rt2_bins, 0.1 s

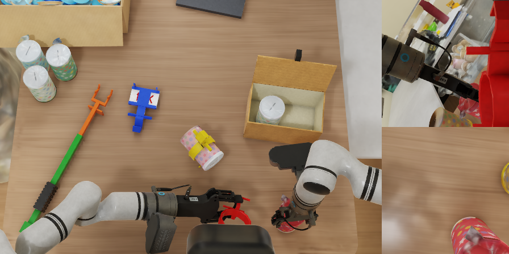R 216 -179 72, -9 -1 -100, 13 -99 0, 62. L 237 -39 125, 7 -93 -35, -54 26 -80, 41. Camera -6 51 1324, 34 0 -94, 1 -100 0

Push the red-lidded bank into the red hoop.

0 129 129 128 128 128 128 0 128 128 128 128 128 128 255
